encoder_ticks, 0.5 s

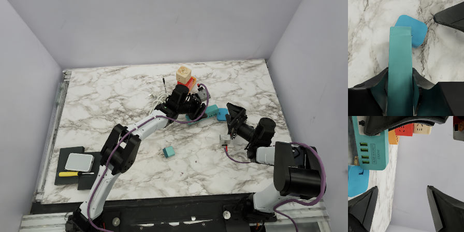R joints -12 99 25 56 -54 -105, 400 -270 108, 72 67 -18, 13 12 98, 79. L joints -40 145 112 3 34 6, 435 -179 48, 19 -89 -42, -94 -28 18, 31. Camera -3 -21 889, 45 -1 -89, -6 -100 -1
1909,3170,2333,2683,1437,849,79,1595,3697,3321,2087,2437,2111,31

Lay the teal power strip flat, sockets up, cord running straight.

1909,3170,2333,2683,1437,849,79,1601,3647,3314,2098,2475,2114,0
